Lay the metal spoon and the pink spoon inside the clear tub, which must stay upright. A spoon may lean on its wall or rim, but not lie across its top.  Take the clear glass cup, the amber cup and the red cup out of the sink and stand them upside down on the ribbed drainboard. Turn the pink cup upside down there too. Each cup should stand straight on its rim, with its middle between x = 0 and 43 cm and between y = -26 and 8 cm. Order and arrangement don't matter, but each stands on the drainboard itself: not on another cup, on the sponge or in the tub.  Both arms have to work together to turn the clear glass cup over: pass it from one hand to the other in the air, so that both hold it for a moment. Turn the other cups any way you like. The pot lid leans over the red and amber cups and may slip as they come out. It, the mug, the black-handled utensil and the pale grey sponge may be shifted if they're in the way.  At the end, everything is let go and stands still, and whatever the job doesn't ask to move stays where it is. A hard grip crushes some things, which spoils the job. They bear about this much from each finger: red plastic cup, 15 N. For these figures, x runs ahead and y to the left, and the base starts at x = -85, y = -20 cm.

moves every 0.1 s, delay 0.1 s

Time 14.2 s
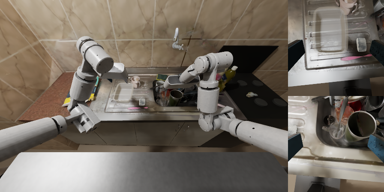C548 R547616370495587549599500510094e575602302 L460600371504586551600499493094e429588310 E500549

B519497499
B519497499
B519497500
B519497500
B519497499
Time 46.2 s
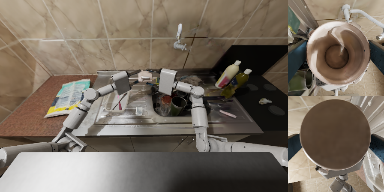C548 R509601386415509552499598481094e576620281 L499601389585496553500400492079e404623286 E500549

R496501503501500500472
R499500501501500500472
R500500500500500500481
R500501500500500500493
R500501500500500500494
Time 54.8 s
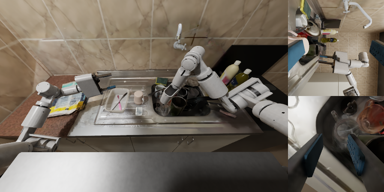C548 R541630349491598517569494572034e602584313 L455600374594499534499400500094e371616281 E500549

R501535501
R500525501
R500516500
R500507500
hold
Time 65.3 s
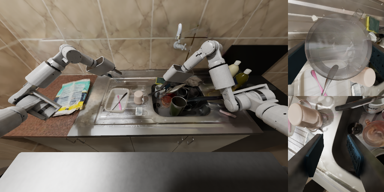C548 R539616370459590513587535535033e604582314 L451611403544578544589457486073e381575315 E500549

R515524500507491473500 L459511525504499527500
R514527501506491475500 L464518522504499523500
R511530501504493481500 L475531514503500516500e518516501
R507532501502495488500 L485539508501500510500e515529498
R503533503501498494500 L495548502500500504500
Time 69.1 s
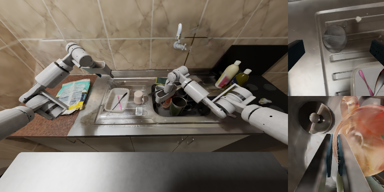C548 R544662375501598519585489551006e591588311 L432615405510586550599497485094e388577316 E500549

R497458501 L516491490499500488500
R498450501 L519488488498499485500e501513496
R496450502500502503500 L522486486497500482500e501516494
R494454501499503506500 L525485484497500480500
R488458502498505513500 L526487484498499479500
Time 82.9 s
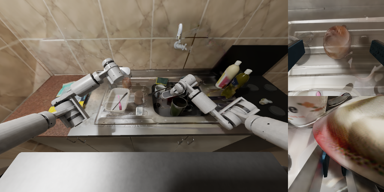C548 R559664394505584553596481521011e603603303 L464620409502576565600500497094e414584316 E500549

hold
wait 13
R500500500500500500507
R500500501500500500507
hold
hold
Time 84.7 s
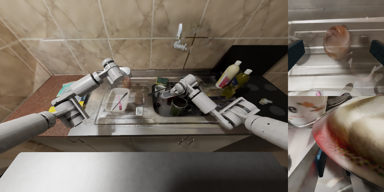C548 R559664394505585553596481521018e603603303 L464620409502576565600500497094e414584316 E500549

hold
hold
R500500500500500500492
R500500500500500500492
R500500500500500500495
hold
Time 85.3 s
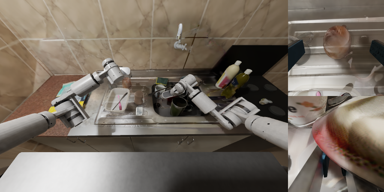C548 R560664394505585553596481521011e603603303 L464620409502576565600500497094e414584316 E500549

hold
hold
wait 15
R500501500500500500509
R500501500500500500509
hold
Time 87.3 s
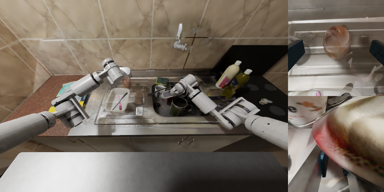C548 R559664394505585553596481521016e603603303 L464620409502576565600500497094e414584316 E500549

hold
hold
hold
R500500500500500500489
R500500500500500500489
hold
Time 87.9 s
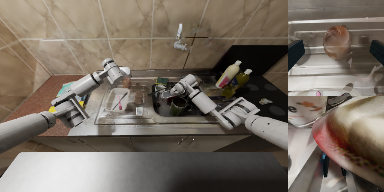C548 R559664394505585553596481521009e603603303 L464620409502576565600500497094e414585316 E500549

hold
hold
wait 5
R497500498498501501500 L500498499500500499500
R495499496495502501500 L501497498500500498500
R490498491491505502500 L503494496500500495500
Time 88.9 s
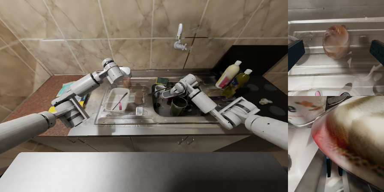C548 R559664394505586551596482520006e602602304 L464620409503576565600499497094e414585316 E500549

R486496488488507504500 L503492495499500492500
R481494486490508505500 L504489492499500489500
R480493485493510504500 L506485490499500487500
R480488487495510504500 L507482488499501484500
R481482489496509503500 L508480487499501482500
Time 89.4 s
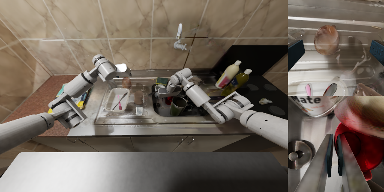C548 R551661387505593536599492507005e592595307 L467613405518575564598480496094e409588314 E500549

R484470494498506502500 L508482486499500481500
R486460498500504501500 L509484486499500480500
R486454501501504503500 L509488486499500480500
R483452501501504505500 L509490486499501480500
R478454502503504515500 L508493486499501480500
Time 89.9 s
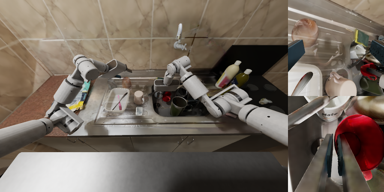C548 R543643385504594533600497496005e585587310 L472605397544565562584447496094e403598309 E500549

R475456503504504523500 L507494487498500479500
R478465504504504527500 L508496487498500479500
R476470505505504529500 L508498487499500480500
R477475504504504530500 L508500487499501480500
R477475504504503530500 L508500487499501480500
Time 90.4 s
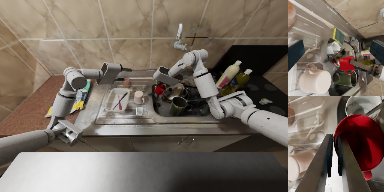C548 R529622387465584542590542491005e591592309 L476602391566545560558419497094e400612298 E500549

R478475504505503530500 L507500487498500479500
R478475504505503531500 L507500487498500479500
R478475504505503531500 L507500488499501480500
R478475504505504530500e483532471 L507501488499501481500
R478475504504504530500e478528470 L506501489498500483500
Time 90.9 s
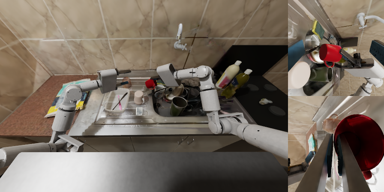C548 R517608390429549551553584493005e592609298 L479601384579519559525403498094e402625283 E500549

R478475503504503530500 L505501491498500485500
R482479503504502525500 L504500493499500489500
R485483502502502520500 L503501494499500491500
R490489501501502513500 L503500496500500494500
R493493501501501509500 L502501498500500496500
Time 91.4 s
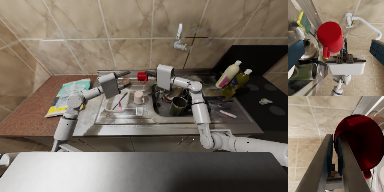C548 R507596391418510557511599498005e582619286 L482601380581502558503400499094e404630274 E500549

R497497501501500504500e505503499
Re509502501 Le495500500
Le495500501
hold
hold
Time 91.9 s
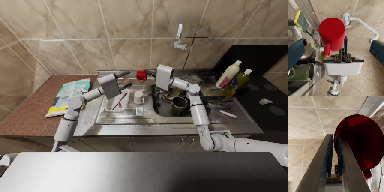C548 R506595392418505558506600499005e582620284 L482600380581499558500400499094e404631273 E500549

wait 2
L503501502
L506502504
L514504510
L521505515
L526504518
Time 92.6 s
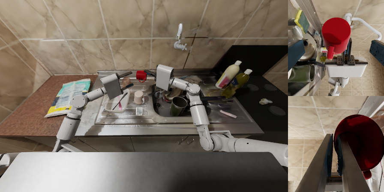C548 R506595392418505558506600499005e582620284 L486603383581500558500400500094e406630275 E500549

L528503519e508489520
L526500518e504489520
L522499516
L515499512
L510499507
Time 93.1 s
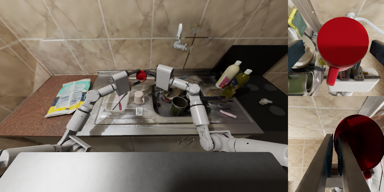C548 R506595392418505558506600499005e582620284 L498604392581500559500400500094e411625283 E500549

L504499503500500500482e495497506
L501499501500500500482e493498504
L500501501500500500490
hold
hold
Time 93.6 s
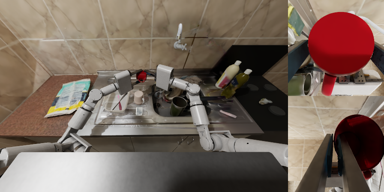C548 R506595392418505558506600499005e582620284 L501603393581499558500400500079e411624285 E500549

hold
hold
L500500500500500500487
L500500500500500500487
L500500500500500500493
hold
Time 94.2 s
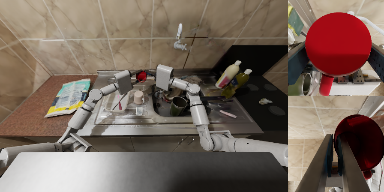C548 R506595392418505558506600499005e582620284 L501603393581499558499400500068e411624285 E500549

hold
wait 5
R500501500500500500522
R500501500500500500522
R500500499500500500513
hold
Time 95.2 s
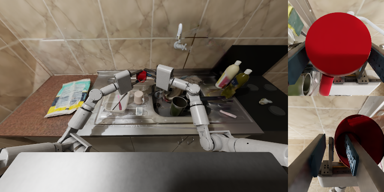C548 R506595392418505558506600499027e582620284 L501603393581499558499400499067e411624285 E500549

hold
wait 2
R505501500
R510501500
R522500498
R533500497 Le491499503
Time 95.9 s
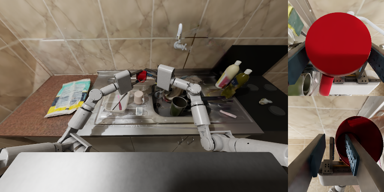C548 R509594391418505557506600500027e584621284 L501603393581499558499400499067e411623285 E500549

R543501491 L499501501500500503500e489497506
R550501484 L498502502501500506500
R544502482 L498502504502501512500
R535502482 L498503506503501517500
R523502487 L496503509504501523500
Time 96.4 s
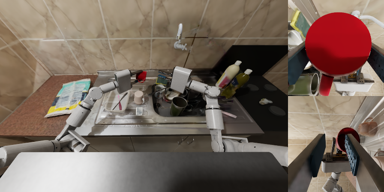C548 R531594385418505558506600500027e597625281 L501604394581509558512401498067e408620290 E500549

R514502492 L496505511504502527500
R506501497 L495503512505502530500e493465535
L494504512505502531500
L493503513505502531500
L494503512505502530500
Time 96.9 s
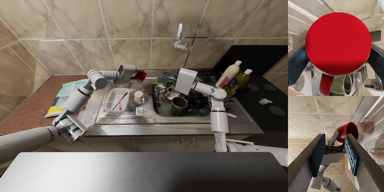C548 R535594382418505557506600499027e601627278 L498607400569545557560421490067e408604305 E500549

L493505513505501530500
L495506512505501530500
L495508513505502530500
L494511513505502530500e529459512
Re505500500 L494517511504502528500
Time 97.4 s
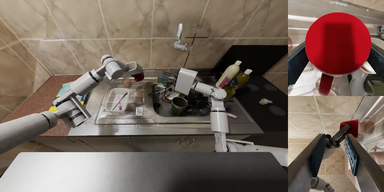C548 R535594382418505557506600499027e601627278 L495613406537571560593466483067e418584315 E500549

Re505500500 L495522511504501525500
L497529508503501517500
L499534505502501510500e520513491
L499541503501500504500e513524489
L500546500
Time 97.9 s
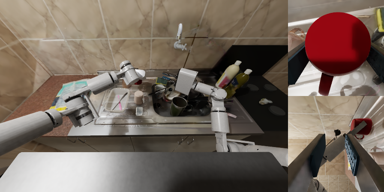C548 R536595382418505558506600499027e602627278 L493630410512576563598500480067e432578314 E500549

L500537500
L499527501
L499517502
L499511501
L499505501
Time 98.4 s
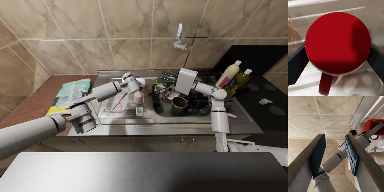C548 R536594382418505558506600499027e602627278 L493642410513577563598500480067e433585312 E500549

L499502502e502504498
L500500502e502503498
hold
L499500502
L499500502
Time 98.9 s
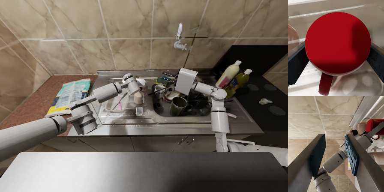C548 R536594382418505558506600499027e602627278 L493643410513576563598500480067e434586311 E500549

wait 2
L500500500501500500528
L500500500501500500528
L500500500500500500518
L499500500500500500505
hold
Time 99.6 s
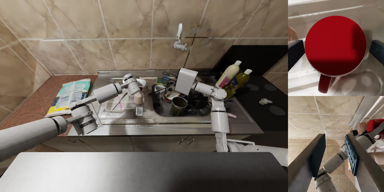C548 R536594382418505558506600499027e603627278 L493643410513576564598500480094e434586311 E500549

hold
hold
L500497498
L499494495
L497486488
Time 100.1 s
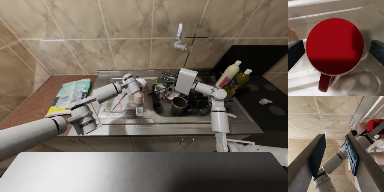C548 R536594382418505558506600499027e603627278 L494642409514576564598500480094e433587311 E500549

L496480483
L495470480
L495461479
L496456486
L498453492
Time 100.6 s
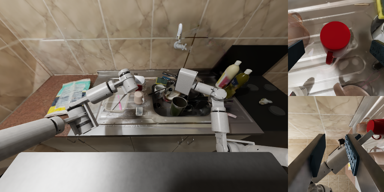C548 R536594382418505558506600499027e603627278 L492627400513576564598500480094e428588312 E500549

L499459496
L500466498
L500478499
L500486499
L500494499
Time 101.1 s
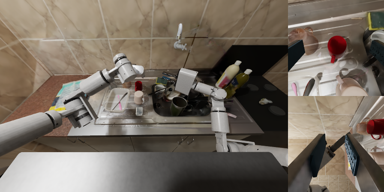C548 R536594382418505558506600499027e603627278 L490610399512576564598500481094e428579315 E500549

hold
hold
hold
hold
hold
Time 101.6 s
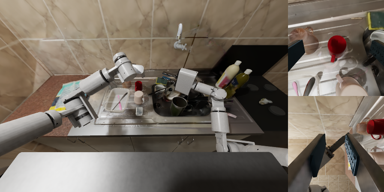C548 R536594382418505558506600499027e603627278 L490609398512576564598500481094e429579315 E500549

hold
hold
hold
hold
hold
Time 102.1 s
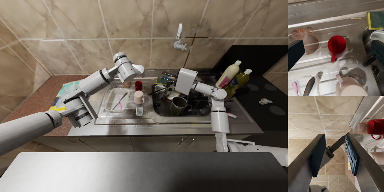C548 R536594382418505558506600499027e603627278 L490609398512576564598500481094e429579315 E500549

hold
hold
hold
hold
hold
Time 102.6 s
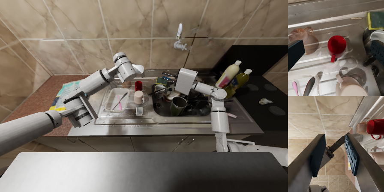C548 R536594382418505558506600499027e603627278 L490609398512576564598500481094e429579315 E500549

done
